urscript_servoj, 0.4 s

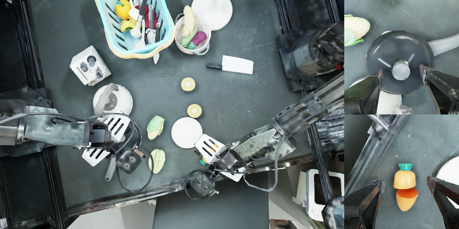R joints 31 21 15 3 37 -6, -240 -72 33, -17 23 -96, 81 58 0, 62. L joints -19 -2 39 -8 44 37, -116 176 67, -13 -11 -99, -63 78 0, 54. Camera -118 20 727, 5 -2 -100, -22 -97 0
servoj([0.5332, 0.3655, 0.2593, 0.0439, 0.6515, -0.1099]) # right
rq_move(27) # right
servoj([-0.3273, -0.0362, 0.6812, -0.1334, 0.7666, 0.6381]) # left
rq_move(56) # left

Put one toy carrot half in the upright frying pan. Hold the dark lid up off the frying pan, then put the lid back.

servoj([0.5318, 0.3821, 0.2617, 0.0501, 0.6456, -0.1106]) # right
rq_move(26) # right
servoj([-0.3273, -0.0356, 0.6817, -0.1343, 0.7635, 0.6381]) # left
rq_move(59) # left
